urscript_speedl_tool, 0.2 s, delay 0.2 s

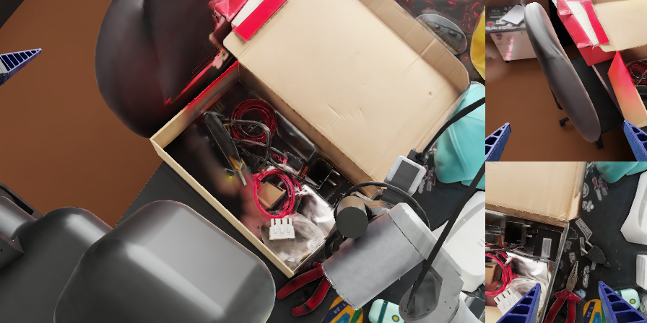R 200 1060 136, 18 93 33, 87 1 -49, 54. L -325 949 403, 69 57 44, 56 -3 -83, 103. Camera 1291, 0 98 21, 100 0 0

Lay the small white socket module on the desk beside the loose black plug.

speedl(in_tool([-0.090, -0.074, -0.028, -0.29, -0.14, 0.31]), a=5) # right
rq_move(122) # right
speedl(in_tool([0.000, 0.000, 0.000, 0.00, 0.00, 0.00]), a=5) # left
rq_move(0) # left
